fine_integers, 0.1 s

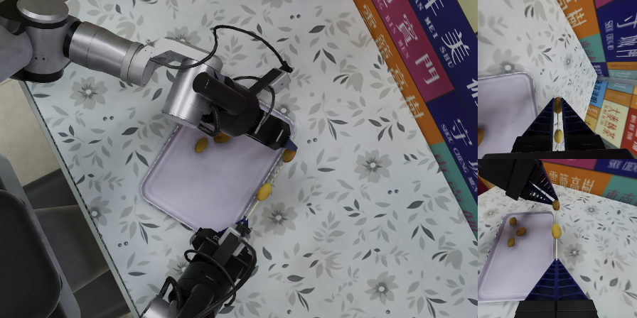R 339 -134 94, 66 38 -64, 50 -87 -1, 2. L 488 -41 101, 48 -53 -70, 35 -62 70, 16. Camera 352 -67 1307, 3 4 -100, 89 -45 1
33924,-13406,9426,-25739,-6820,-11968,188,48780,-4127,10096,22898,6872,4250,1615

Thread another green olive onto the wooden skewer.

34124,-13310,9623,-25749,-6818,-11977,0,48371,-4490,10008,22915,6864,4223,1274
